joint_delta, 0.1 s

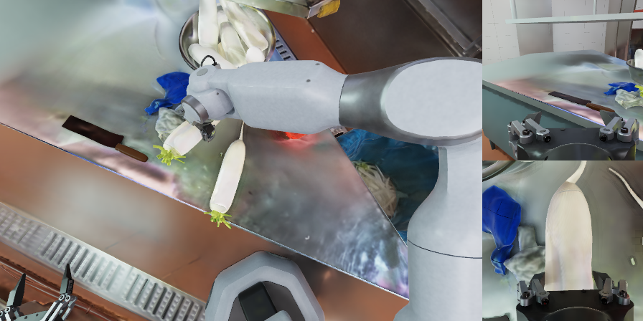R joints -129 -68 77 78 -137 14 39, 631 -86 71, 27 17 -95, -89 -33 -32, 73. L joints 99 -62 -73 -135 -41 35 22, 420 330 197, 93 -26 -27, -27 -96 1, 90. Camera 282 -60 770, 27 -14 -95, -47 -88 0

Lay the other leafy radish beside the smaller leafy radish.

R539529506568505513501459
